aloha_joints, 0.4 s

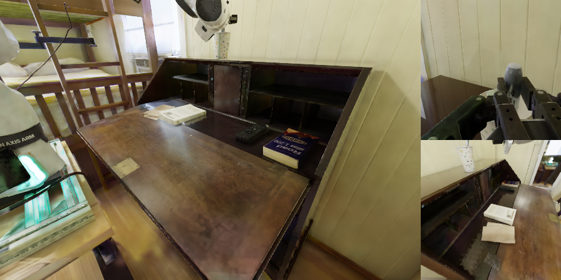R joints -29 14 15 -109 112 124 49, 764 -44 403, 81 58 0, 58 -81 0, 19. Camera 86 -645 305, 62 62 -48, 71 -71 -1
[-0.513, 0.250, 0.259, -1.898, 1.955, 2.164, 0.850, 0.23]

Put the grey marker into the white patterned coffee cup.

[-0.506, 0.278, 0.262, -1.895, 1.961, 2.155, 0.822, 0.00]
